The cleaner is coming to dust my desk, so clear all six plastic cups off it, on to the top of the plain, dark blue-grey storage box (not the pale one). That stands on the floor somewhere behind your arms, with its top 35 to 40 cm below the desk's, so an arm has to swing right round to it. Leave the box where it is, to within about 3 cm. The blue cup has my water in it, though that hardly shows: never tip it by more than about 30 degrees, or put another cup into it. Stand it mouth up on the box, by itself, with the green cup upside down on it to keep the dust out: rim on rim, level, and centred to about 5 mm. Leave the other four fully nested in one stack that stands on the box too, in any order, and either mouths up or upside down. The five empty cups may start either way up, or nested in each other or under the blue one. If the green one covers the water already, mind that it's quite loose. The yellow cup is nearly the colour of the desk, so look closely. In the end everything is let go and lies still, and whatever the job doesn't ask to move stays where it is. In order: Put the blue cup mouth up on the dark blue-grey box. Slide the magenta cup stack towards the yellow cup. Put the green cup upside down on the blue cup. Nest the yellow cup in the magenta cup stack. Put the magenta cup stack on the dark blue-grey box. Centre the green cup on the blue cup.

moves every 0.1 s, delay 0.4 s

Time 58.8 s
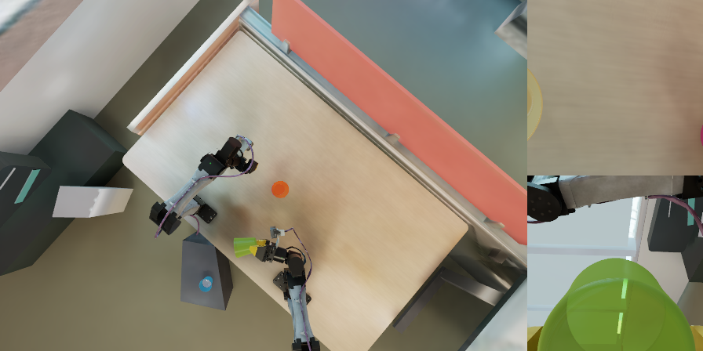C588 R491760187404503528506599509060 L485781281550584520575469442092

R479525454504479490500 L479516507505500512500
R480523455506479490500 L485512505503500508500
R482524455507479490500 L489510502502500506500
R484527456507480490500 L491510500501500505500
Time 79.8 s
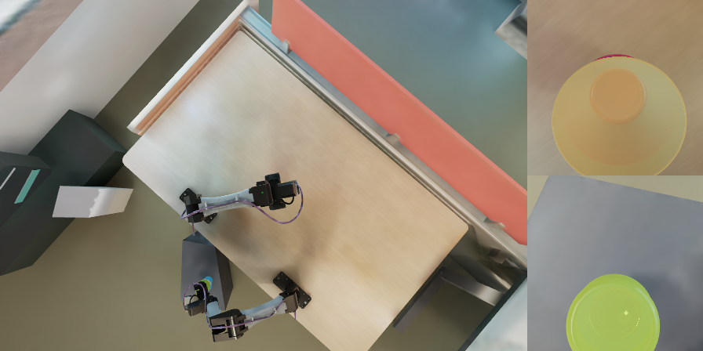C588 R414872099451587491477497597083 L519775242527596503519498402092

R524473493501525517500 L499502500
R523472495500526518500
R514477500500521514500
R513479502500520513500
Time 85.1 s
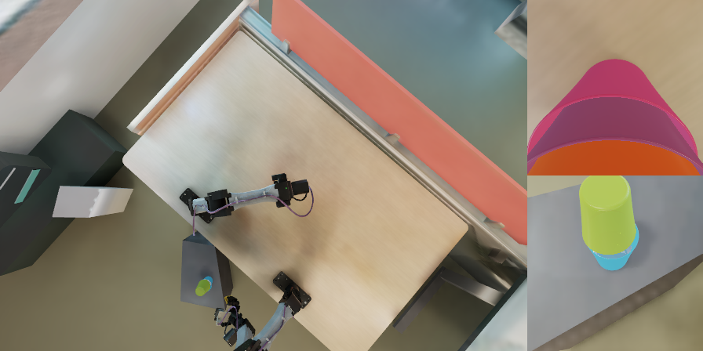C588 R450859087433569526531494595083 L523798243500600499518498402092

L500503500
L499503500
L498503500
L498503499
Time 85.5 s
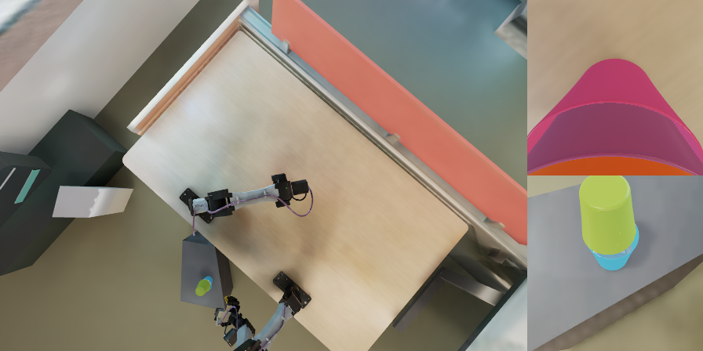C588 R450859087433569526531494595083 L522800243499600498518499402092

L498502500499499500495
L498502499499499500495
L498502499499499501492
L498502499499499501492
L498502499499499501492
L498502499499500501492
L498502499499500501492
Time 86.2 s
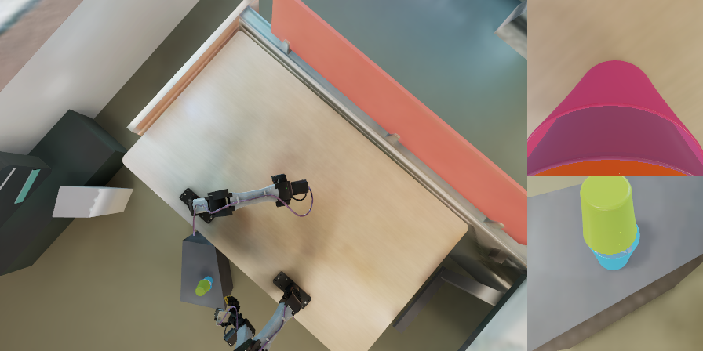C588 R450859087433570526531495595083 L522801243500600499519499402087

L498502499499500501492
L498502498499500501492
L498502498499500501492
L498502498498500501492
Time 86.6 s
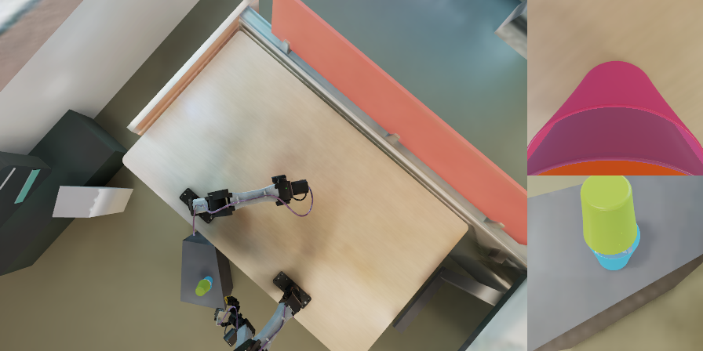C588 R450859087433569526531495595083 L522800243500600499519499402077

L498502498498500501495
L498502498498500501495
L498494498499500501506
L499486499
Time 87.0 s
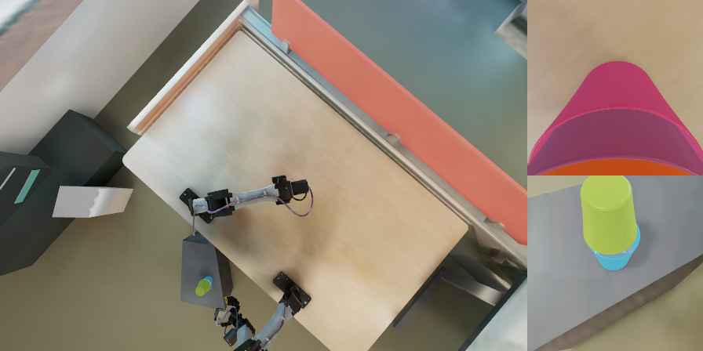C588 R450859087433569526531495595083 L522800243500600499519499402073

L500479499
L501473499
L499473499
L497477498
L494483498
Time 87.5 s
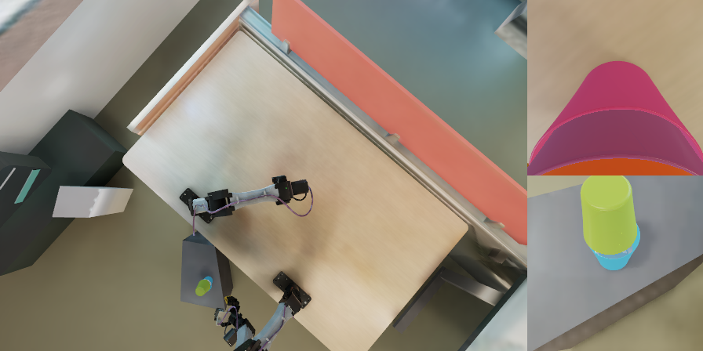C588 R450859087433569526531495595083 L523800243500600499519499402073

L494485498
L496485498
L496485498
L497487499
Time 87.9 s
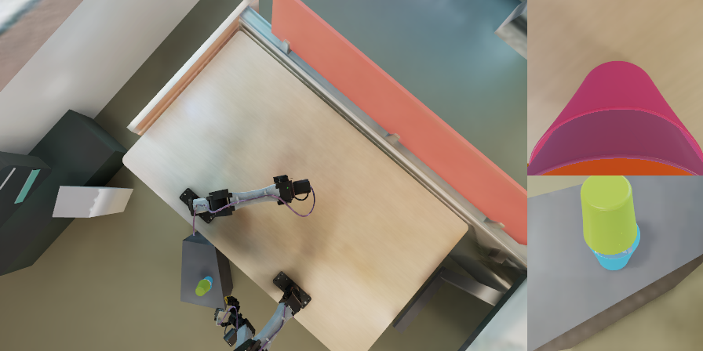C588 R450859087433569526531495595083 L524797243500600499519499402073

L497490499
L498493499
L499494499
L500495499
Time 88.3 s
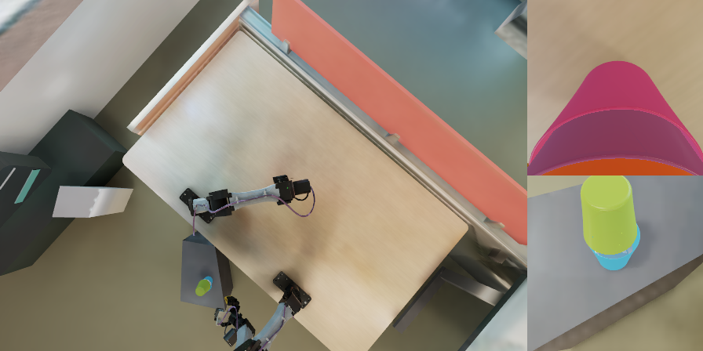C588 R450859087433569526531495595083 L523796243499600499519499402073

L501496500
L502496500
L501496500
L502496501
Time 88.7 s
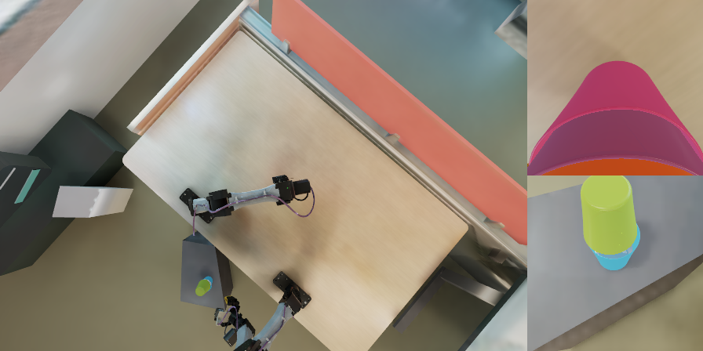C588 R450859087433569526531495595083 L522795243498600499519499402073

L502496500
L502496501
L501496500
L501497500
L501497500
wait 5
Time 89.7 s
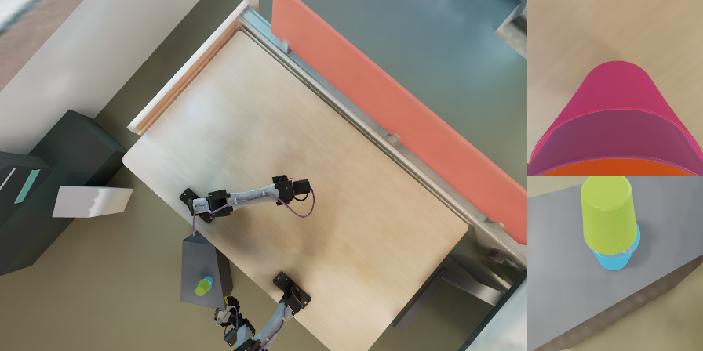C588 R450859087433569526531495595083 L522794243499600499519499402073

L498500488500504499500
L495498477500507499500
L491497464500510499500
L489497457500512500500
L487499456500513500500
L485501458500513500500
L483502460500512501500
L483501461500512500500
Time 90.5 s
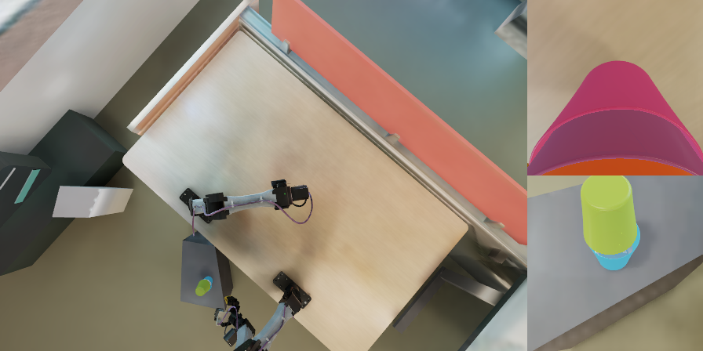C588 R450859087433569526531495595083 L520791236500600499512499401073

L481501462500512500500
L478502463500513500500
L477501464500513500500
L477501465500513500500
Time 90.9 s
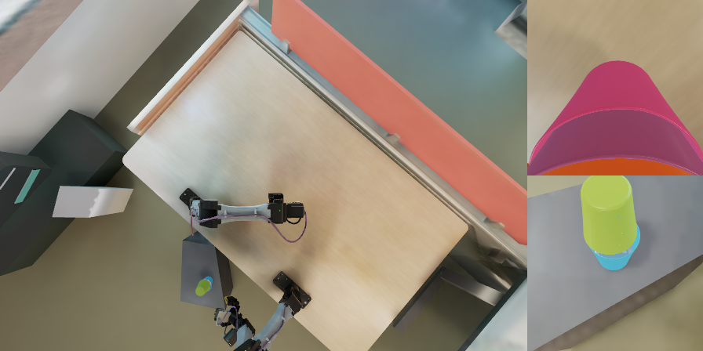C588 R450859087433569526531495595083 L515789222499600499498499400073

L475501466500513500500
L473502467500513501500
L471502468500514501500
L470502470500514501500
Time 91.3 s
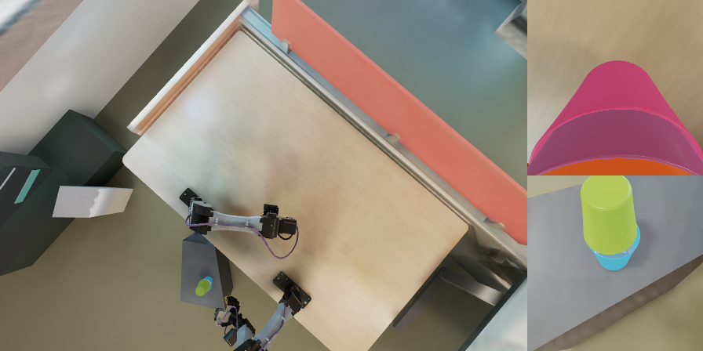C588 R450859087433569526531495595083 L508787210500600499484499401073

L467502472501514501500
L465502473501514502500
L463502475501514502500
L461503477501514503500
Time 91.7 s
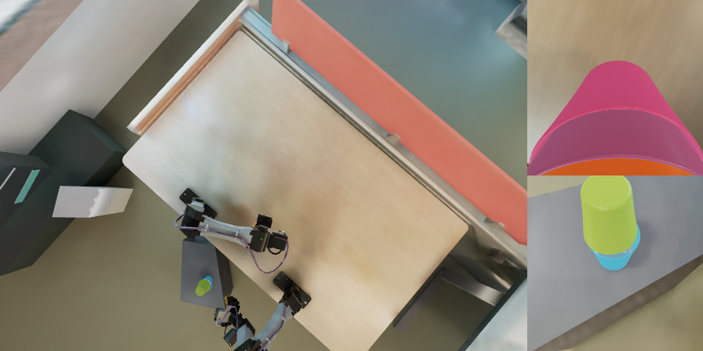C588 R450859087433569526531495595083 L499784199501600499470499405073

L459505480502514503500
L458505480502513504500
L457507481503513504500
L458509481503512504500
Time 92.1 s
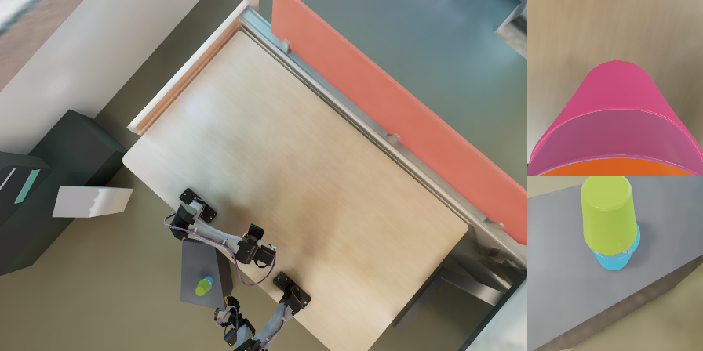C588 R450859087433569526531495595083 L489782190503600498454499411073

L457511483504511505500
L457512483504510504500
L457513484504509504500
L457514484504509504500
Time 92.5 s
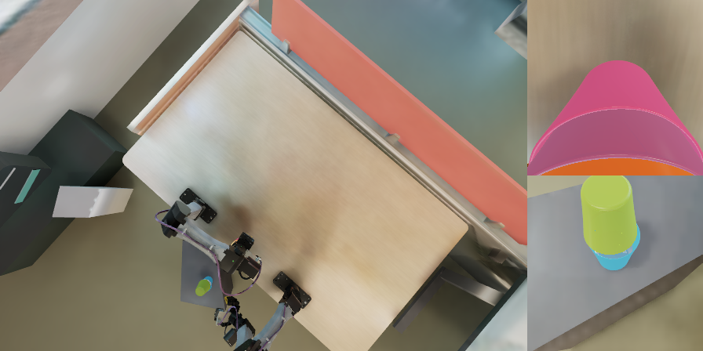C588 R450859087433569526531495595083 L477781182503600496440499420073

L459514485504508503500
L460516485504507503500
L460517487503506502500
L460517487502506501500
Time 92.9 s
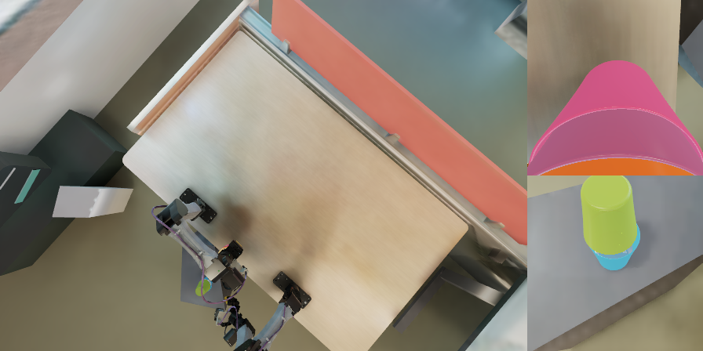C588 R450859087433569526531495595083 L464781174502600497429499430073

L461519487502505501500
L462521485501505500500
L464525485501504500500
L465529485501503500500
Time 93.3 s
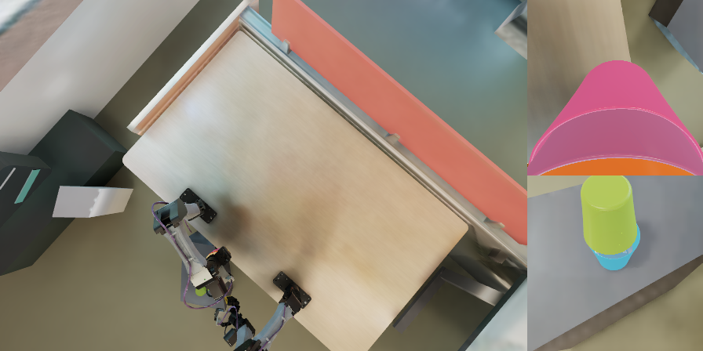C588 R450859087433569526531495595083 L450784169500600499421499438073

L468533485500501500500
L470537484501500500500
L473542482
L475546481
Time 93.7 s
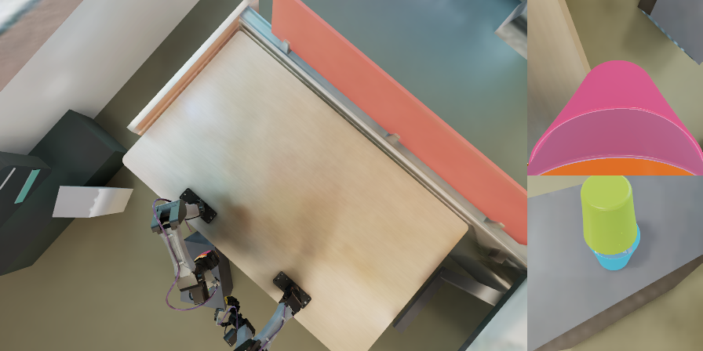C588 R450859087433569526531495595083 L437788165500600499416499446073

L479549479501497500500
L481550479501496500500
L484551478501495500500
L485553478501494500500
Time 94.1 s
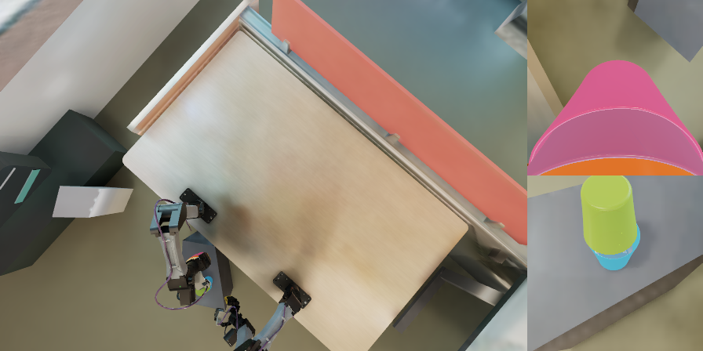C588 R450859087433569526531495595083 L427795161500600499414499449073

L487554479501494500500
L489554480501493500500
L490554480501493500500
L490554481501493500500
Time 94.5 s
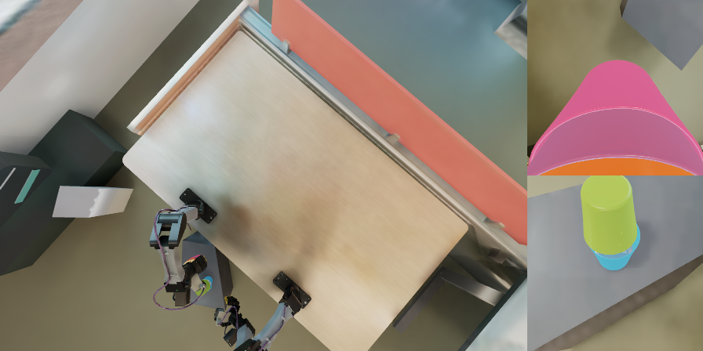C588 R450859087433569526531495595083 L421806155499600499415499448073

L490554481501493500500
L489552480500493500500
L489551477499493500500
L488549474498493501500
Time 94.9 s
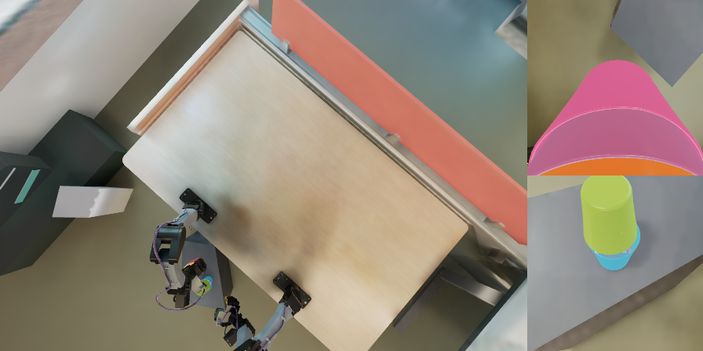C588 R450859087433569526531495595083 L418819148500600500418499443073

L488549474498494501500
L488550477499494500500
L489553482500494500500
L489554486500495500500
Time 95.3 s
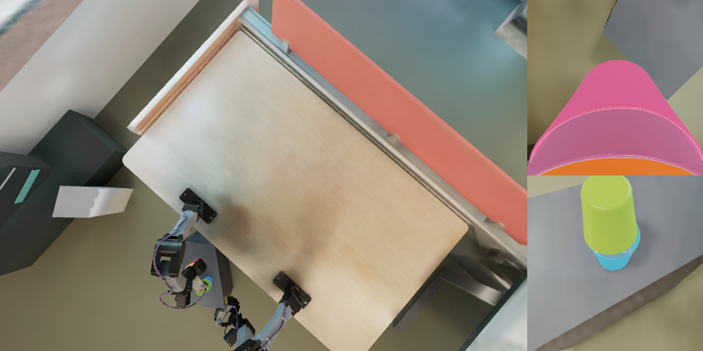C588 R450859087433569526531495595083 L415833143500600501422501438073

L491556490501495500500
L492557492501496500500
L493558495501497500500
L494558498
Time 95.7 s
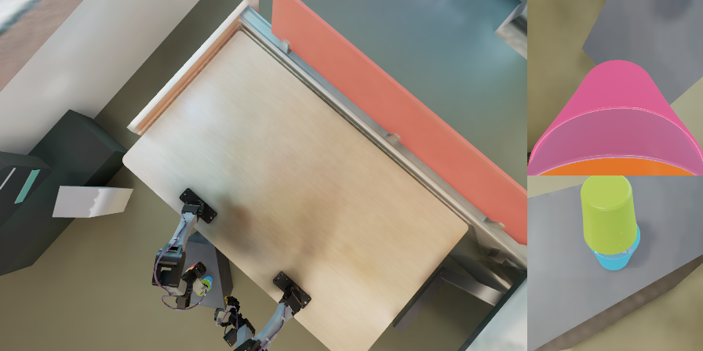C588 R450859087433569526531495595083 L412845136500600499425499434073

L496559502
L497559504
L497560506
L497560508
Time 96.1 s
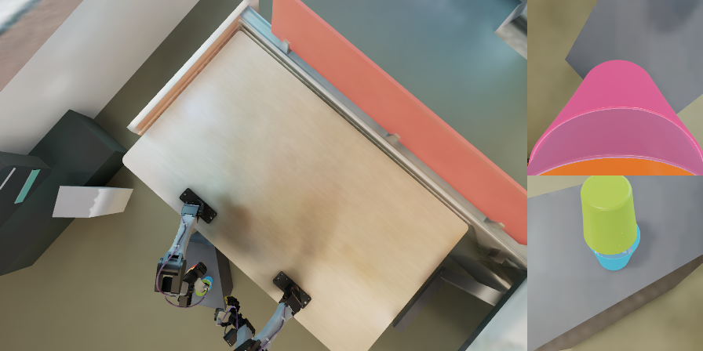C588 R450859087433569526531495595083 L411859132500600499428499431073

L498560508
L498559509
L498546510
L498542512
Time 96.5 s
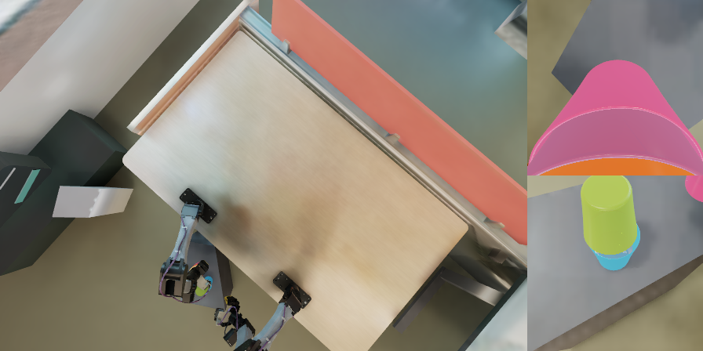C588 R450859087433569526531495595083 L410873130500600499428499430073

L498539512
L498541512
L499538516
L499535519503500500500
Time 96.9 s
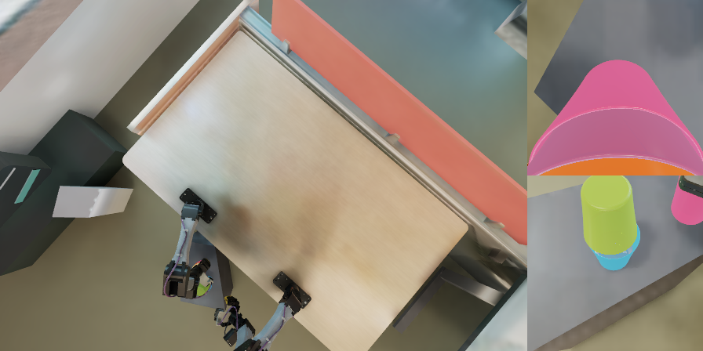C588 R450859087433569526531495595083 L410885130500600499428499430073

L499532519503500500500
L499531518503500500500
L499530518503500500500
L499529518504500500500
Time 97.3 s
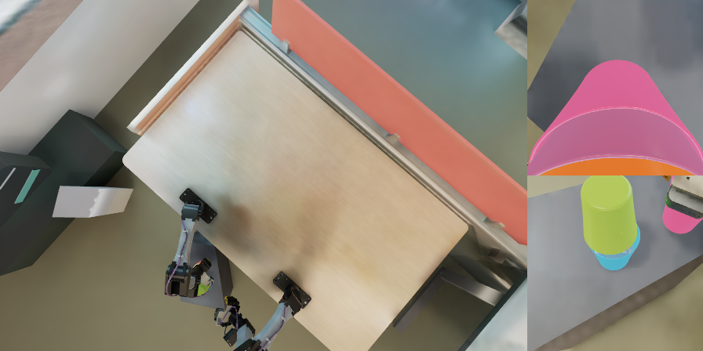C588 R450859087433569526531495595083 L410891128499600497428498430073

L499529519504500500500
L499528520504500500500
L499526522504500500500
L499523522504500500500
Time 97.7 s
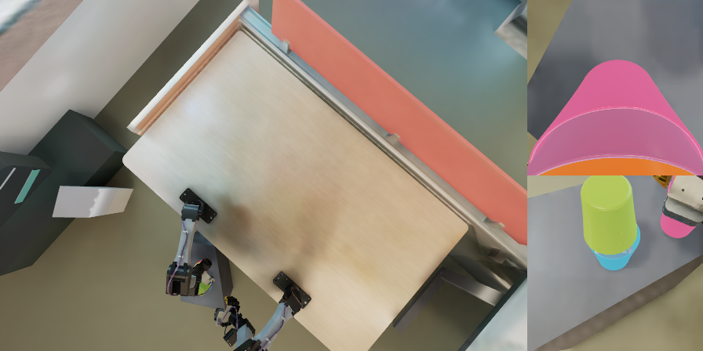C588 R450859087433569526531495595083 L410895128499600496428497430073

L499521521504500500500
L499520521504500500500
L499520521504500500500
L499520521504500500500
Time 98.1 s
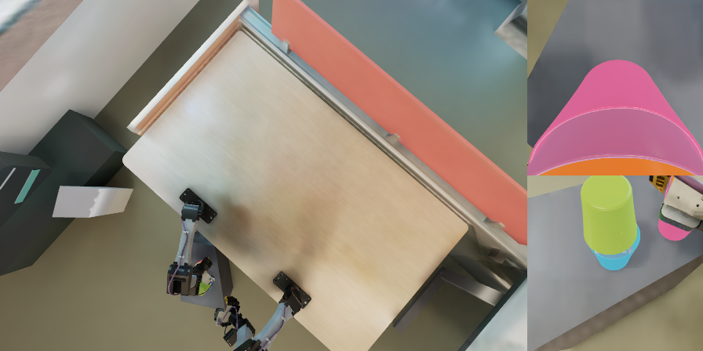C588 R450859087433569526531495595083 L410897128499600496428497430073

L500518520505500500500
L500512516504500500500
L500505507
L500503506
L501503506
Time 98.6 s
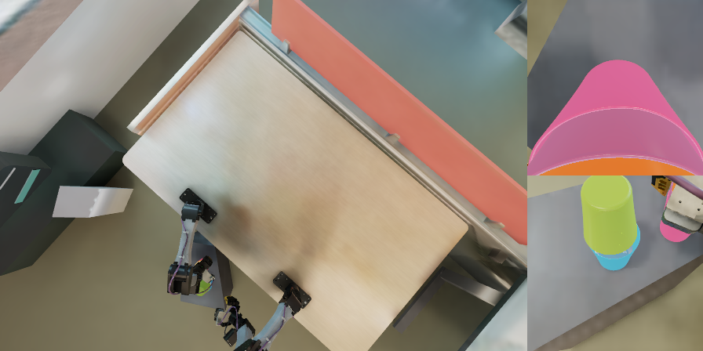C588 R450859087433569526531495595083 L410900130500600497428498430073

R500500500500500500496 L500503506501500500521
L500503506501500500521
L501503506502500500513
L501503507
L501503507
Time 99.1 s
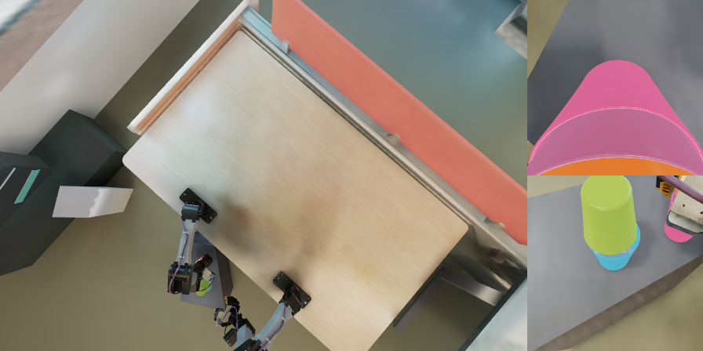C588 R450859087433569526531495595083 L410901131500600499428499430076

L501504507
L501488507
L501473506
L501466507
L501454501
L500445492
L500439492
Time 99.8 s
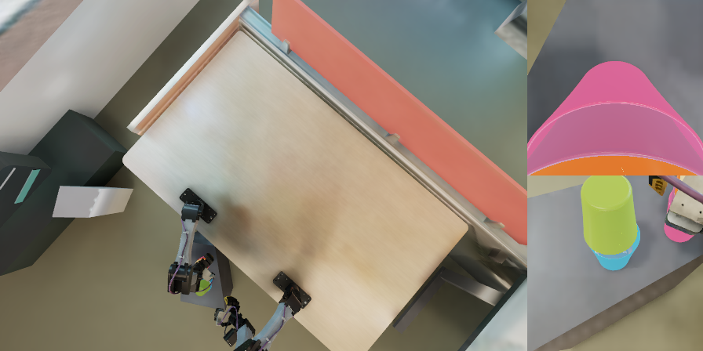C588 R450859087433569526531495595081 L410901132499600499429498430092

L501439497499502499500
L503441503500504498500
L504446508501505498500
L506449510497512496500
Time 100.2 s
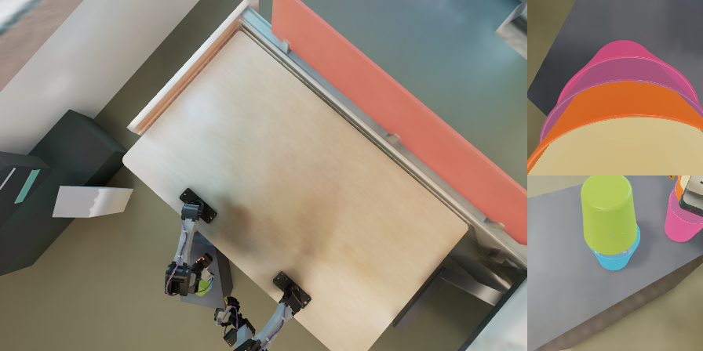C588 R450859087433569525531495595081 L409891132499600499429498430092

L509450513493518494500
R491504503500495497500 L511450513490522493500
R483507507499491494500 L512450503485525492500
R473510510499486491500 L513449494481526491500
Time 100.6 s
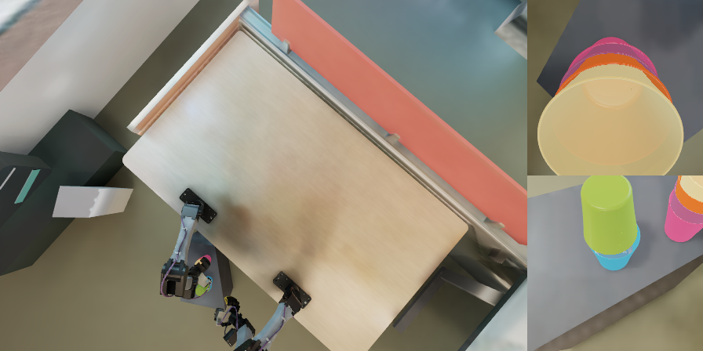C588 R450859087433569525531495595081 L409876131498600495428495431092

R467512512498483489500 L514448491479526491500
R466514508498479487500 L514448491479526491500
R469518505498476486500 L515449492479526491500
R474523505499475483500 L515449493479526490500
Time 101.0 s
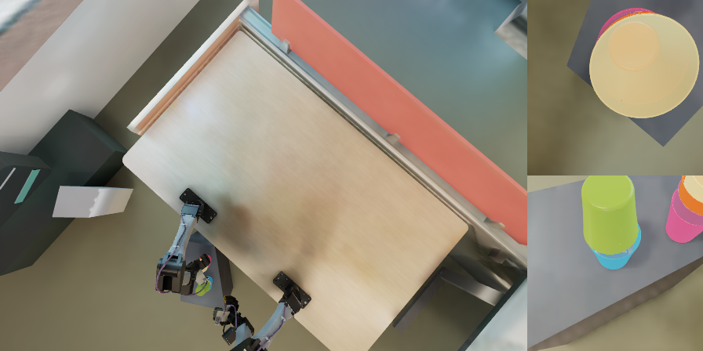C588 R448860089434572523527494596081 L411864140499600492416495445092

R482530506500475481500 L516450493479524490500
R497532504501480482500 L514462491483518492500
R505534504501481482500 L513465491484516493500
R507534503501483482500 L511468492486515493500
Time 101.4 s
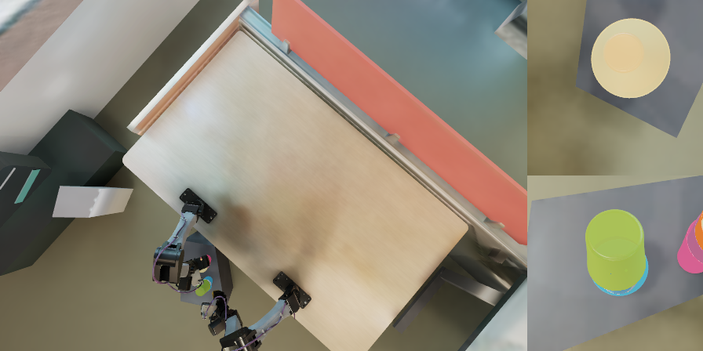C588 R432858094436576512513496599081 L412851143498597476405491469092

R503531503500484484500 L510468496487515494500
R503528504500487486500 L507470493487513495500
R506526505500489487500 L506474493488511496500
R509527503500491487500 L505477495490510497500
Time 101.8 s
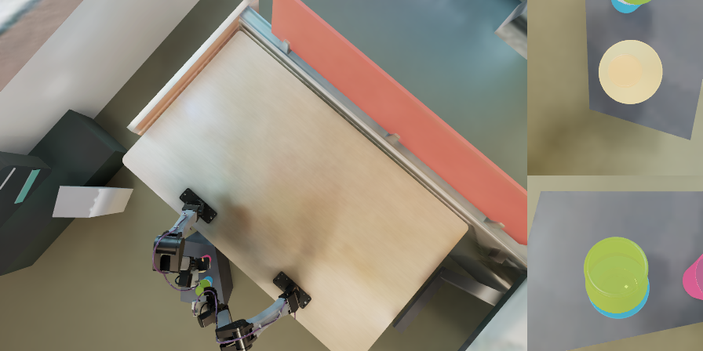C588 R424861097443582502497495600081 L415842144498593465401493487092

R510527501499492488500 L505478495490509498500
R510526502499493489500 L505478494490508498500
R510525503499493489500 L504479495491508498500
R509525503499493489500 L503479495491508498500
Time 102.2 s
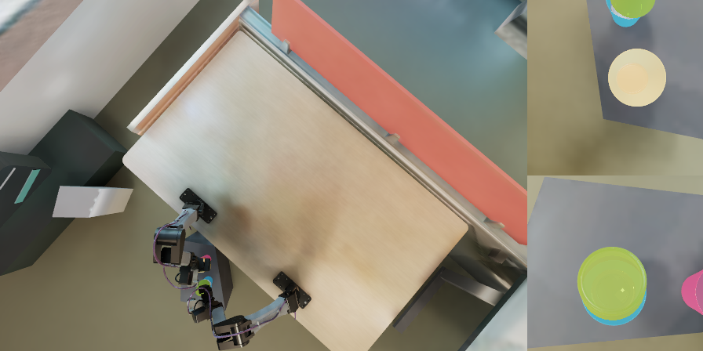C588 R419862099448585498486494599081 L417836145498591459400496497092

R509523502499494490500 L503481495491507499500
R512523500498496491500 L503485496493505499500
R515523499498497492500 L503488496494504499500
R516523499498498492500 L502489495494503499500
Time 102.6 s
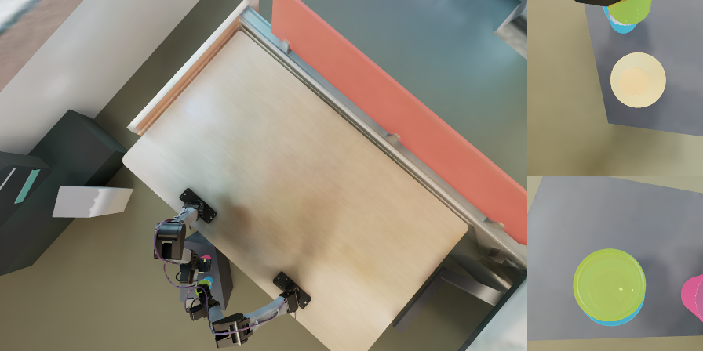C588 R417864100452587495481495598081 L418833146496589455400498504092

R515522500499498492500 L502489495494502499500
R514522500499498493500 L502489495494502500500
R513519500499499494500 L502489494494501500500
R508511500499499496500 L501492494495501500500
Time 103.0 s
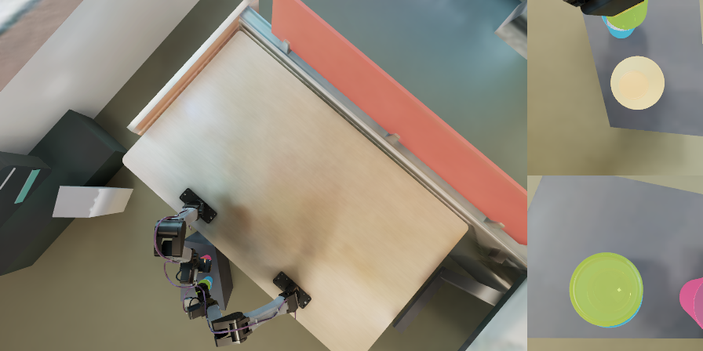C588 R416864101453588494478495597080 L418832146495589454400498507092

R502502500 L500496496
R498498500
R497497500
R497497499
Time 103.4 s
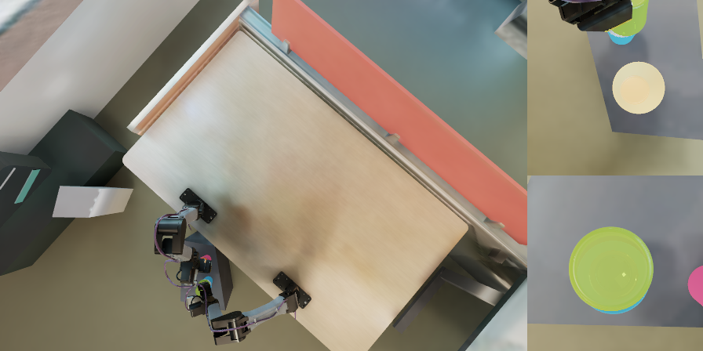C588 R420869101459591493476497597080 L418830145494587451400498509092

R498498499
R498498499
R498498500
R499498500
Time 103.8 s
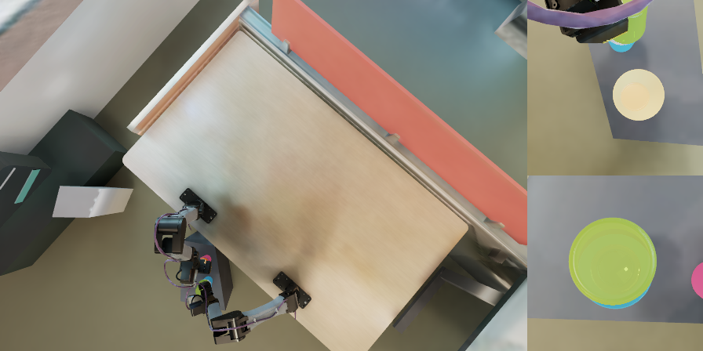C588 R420870101460591492476498597080 L418829144494586449400499510092

R499498500
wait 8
R493508497
R486517495
R484526494
R492534497
R503537500501501495500
R505532500501501495500
R504522500501501496500
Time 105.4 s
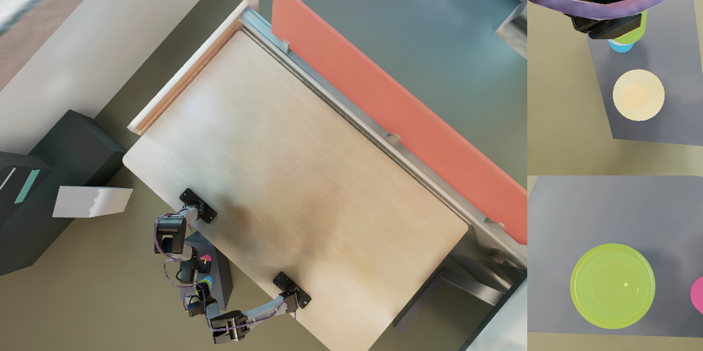C588 R415869100457590491476498597080 L418829144494586449400499509092

R503518500
R503518500
R504521500
R507523500500501496500
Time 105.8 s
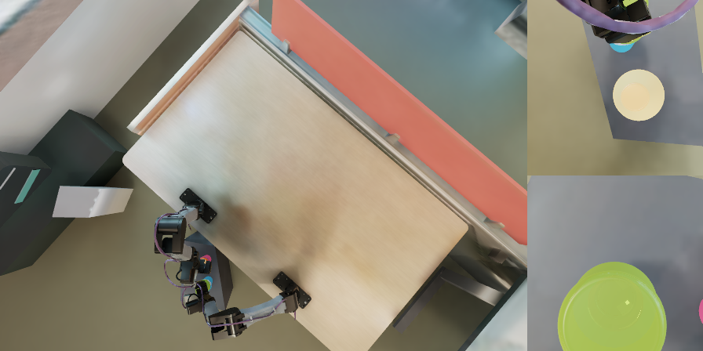C588 R412877099457590492476498597080 L418829144494586449400499509092

R508524501500501496500
R507523501501501496500
R506519500501501497500
R507516500501501497500
